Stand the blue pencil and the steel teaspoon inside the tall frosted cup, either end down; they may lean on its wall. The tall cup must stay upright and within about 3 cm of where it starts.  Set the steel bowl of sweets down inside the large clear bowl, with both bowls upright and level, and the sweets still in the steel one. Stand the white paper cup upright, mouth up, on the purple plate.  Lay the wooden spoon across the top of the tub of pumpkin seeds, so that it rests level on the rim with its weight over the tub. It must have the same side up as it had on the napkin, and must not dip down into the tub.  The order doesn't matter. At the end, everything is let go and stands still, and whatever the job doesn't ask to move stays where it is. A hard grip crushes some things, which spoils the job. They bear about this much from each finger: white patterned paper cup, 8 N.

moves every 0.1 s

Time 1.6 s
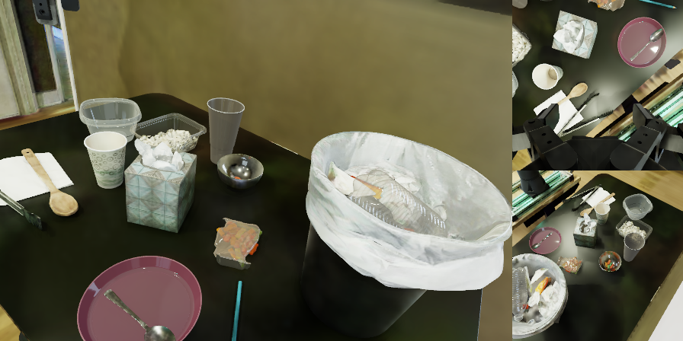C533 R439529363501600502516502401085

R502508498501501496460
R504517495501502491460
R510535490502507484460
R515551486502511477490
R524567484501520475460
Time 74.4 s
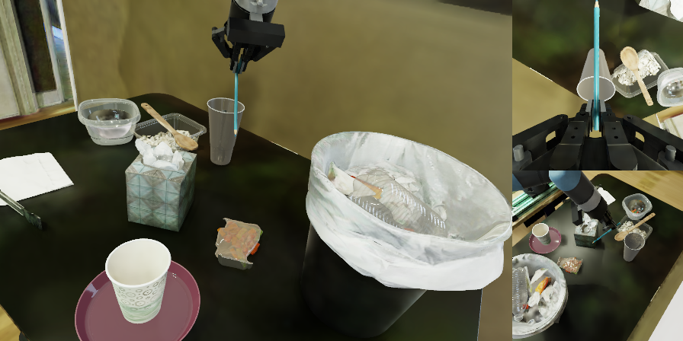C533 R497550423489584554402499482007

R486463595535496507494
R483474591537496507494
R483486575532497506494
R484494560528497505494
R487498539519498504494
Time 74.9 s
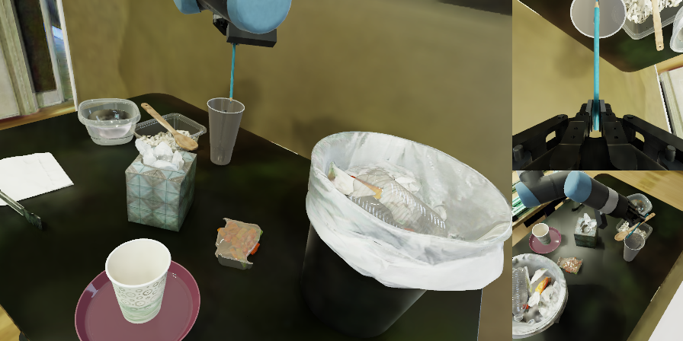C533 R493543448483560578402499479007

R491500524512498502494
R494500513506499501494
R496500507503499501494
R497500504
R498500503
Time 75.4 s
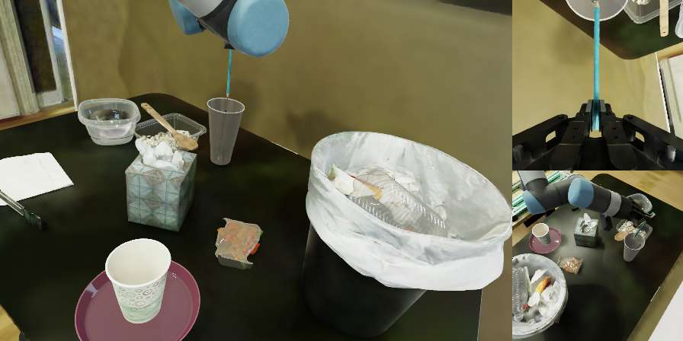C533 R492543452481553582403499478007

R498500502
hold
hold
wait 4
R501509499
R501518499
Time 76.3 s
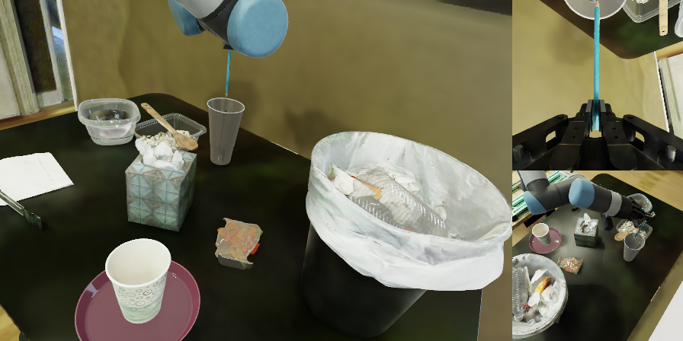C533 R491543453480553583403499477007

R501539498
R501557497
R501577495
R501590493
R501590493
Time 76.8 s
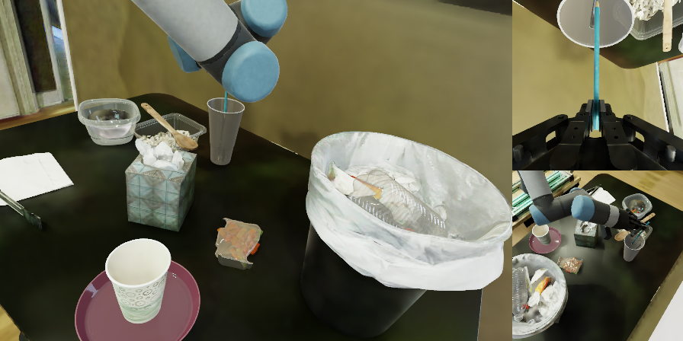C533 R491560452480553582403499477007

R501586493
R501570494
R500556495
R500542496
R500533497
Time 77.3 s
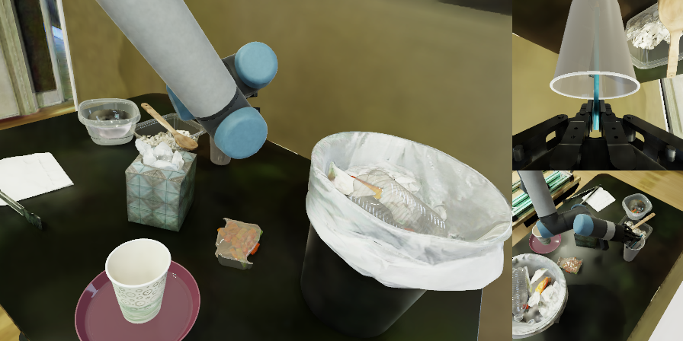C533 R491580451480553582403500477007

R500522497
R500514498
R501508498
R501505498
R501503498500501500514
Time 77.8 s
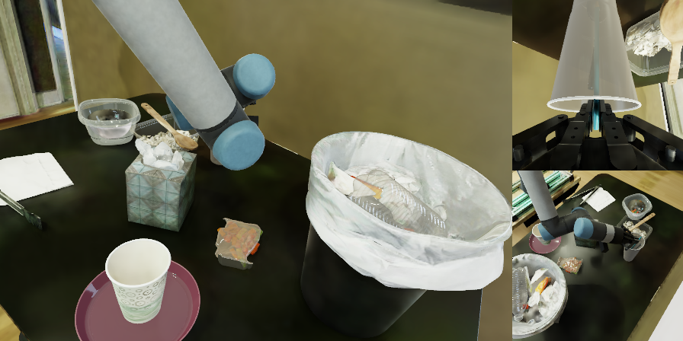C533 R491584451480553582403500477007

R501502498500501500514
R500502498500501500514
R500501498500500500514
R500501499500500500511
hold
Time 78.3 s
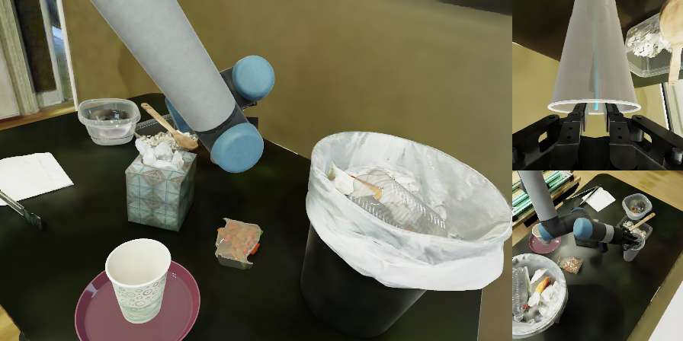C533 R491585451481553583402500478020

hold
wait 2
R501491497
R502483493
R503465487
R505449481
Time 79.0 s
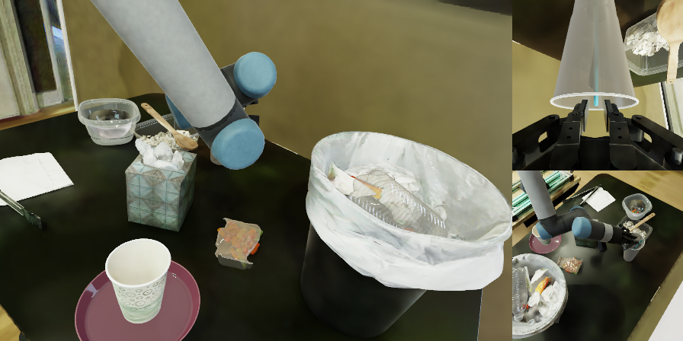C533 R492582449481553582403499478020

R504436482500500500540
R504427484500500499540
R502433489500500499540
R501441493500500499540
R501458496501500499540
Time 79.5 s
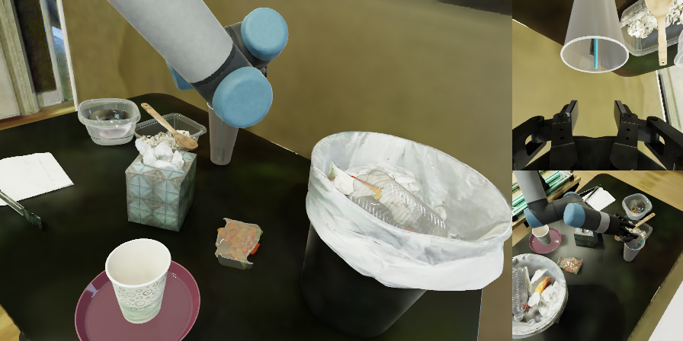C533 R493564445481554582403499478051

R501472498501500499540
R501482500501500499527
R501488500501500499525
R501492501501500499521
R501494501500500500510
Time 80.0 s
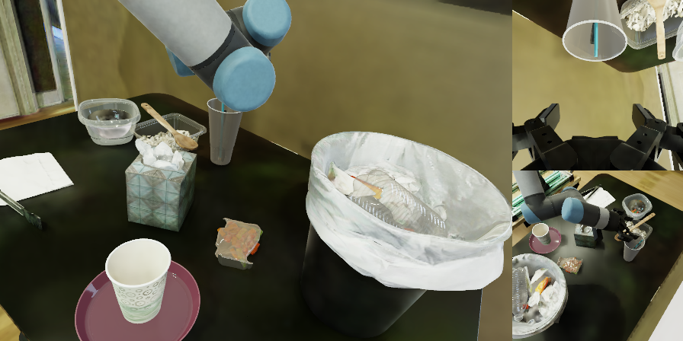C533 R493559444481553582403499478084

R501496500
hold
hold
hold
hold
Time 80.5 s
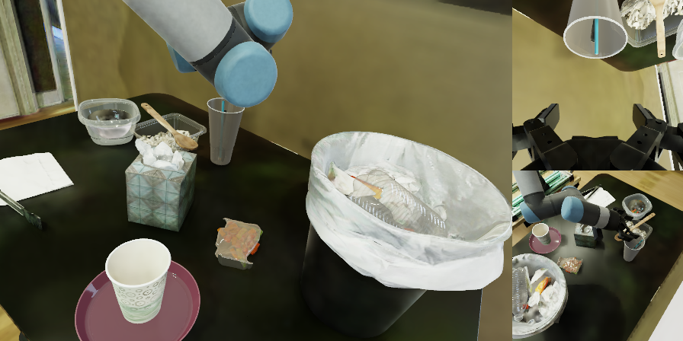C533 R493558444481553582403499478085

R500502500
hold
hold
hold
hold
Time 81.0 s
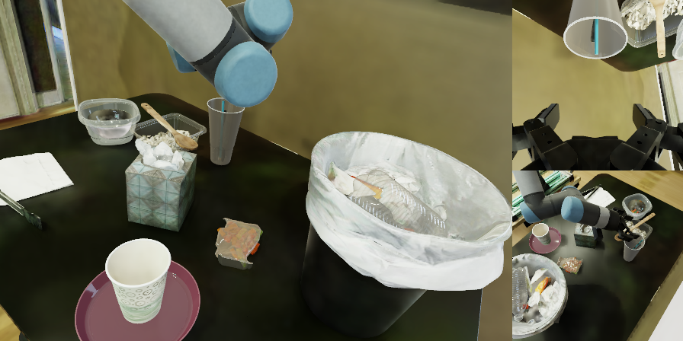C533 R493558444481553582403499478085

hold
hold
hold
hold
hold
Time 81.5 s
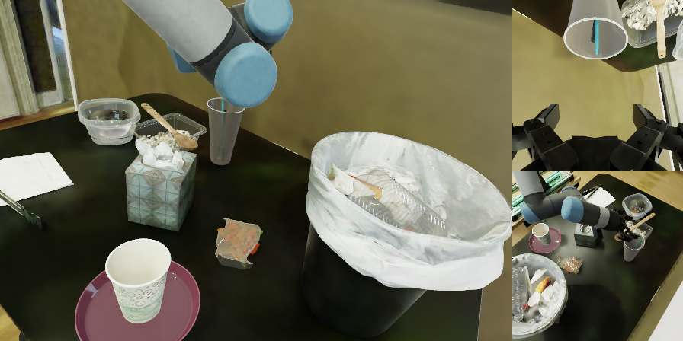C533 R493558444481553582403499478085

done
